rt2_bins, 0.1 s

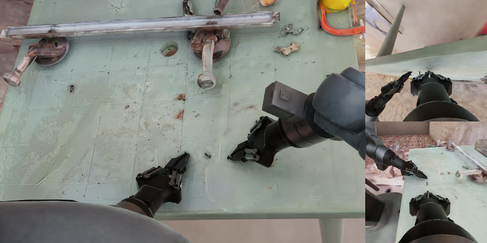R 408 -52 9, 10 68 -73, 99 -15 0, 6. L 412 46 10, 83 -30 -48, 33 94 -3, 7. Camera -18 -192 852, 51 24 -83, 7 -97 -24

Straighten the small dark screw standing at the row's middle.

0 128 128 128 128 128 128 252 128 128 128 128 128 128 245
